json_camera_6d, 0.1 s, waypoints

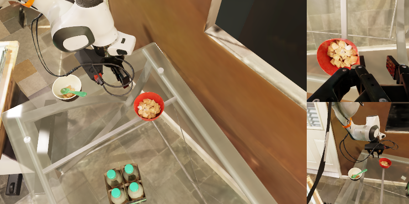R -114 -76 980, 16 57 80, -54 -63 56, 40. Camera 971, 0 -45 -89
{"arm": {"position": [-0.114, -0.076, 0.980], "rotation": [-0.828, 0.520, -0.211, -0.539, -0.633, 0.556], "gripper": 0.040}}

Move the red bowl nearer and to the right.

{"arm": {"position": [-0.085, -0.069, 0.995], "rotation": [-0.757, 0.585, -0.290, -0.633, -0.547, 0.548], "gripper": 0.040}}
